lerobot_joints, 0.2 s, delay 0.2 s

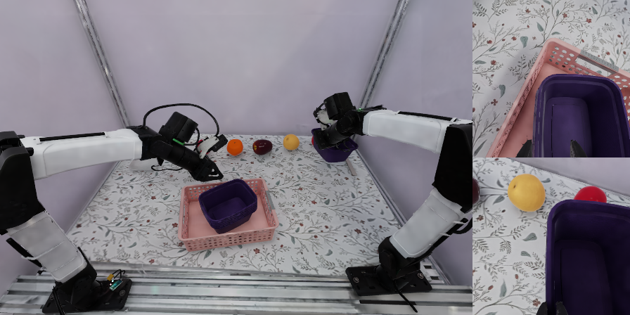R joints 14 89 69 -30 12 -2, 415 -329 176, 67 -5 -74, 13 -97 19, 5. L joints -43 93 72 -29 22 6, 268 56 174, 18 -68 -71, -87 -45 20, 28. Camera -225 11 638, 78 -3 -63, -5 -100 -2
{"right_j1.pos": 13.9, "right_j2.pos": 88.7, "right_j3.pos": 69.3, "right_j4.pos": -30.1, "right_j5.pos": 12.3, "right_j6.pos": -2.3, "right_grip.pos": 6, "left_j1.pos": -43.3, "left_j2.pos": 93.1, "left_j3.pos": 72.2, "left_j4.pos": -29.2, "left_j5.pos": 22.0, "left_j6.pos": 5.9, "left_grip.pos": 31}

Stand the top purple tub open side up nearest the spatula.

{"right_j1.pos": 14.2, "right_j2.pos": 96.3, "right_j3.pos": 63.1, "right_j4.pos": -16.7, "right_j5.pos": 20.2, "right_j6.pos": 5.3, "right_grip.pos": 0, "left_j1.pos": -43.2, "left_j2.pos": 93.2, "left_j3.pos": 72.1, "left_j4.pos": -28.8, "left_j5.pos": 21.8, "left_j6.pos": 5.7, "left_grip.pos": 31}
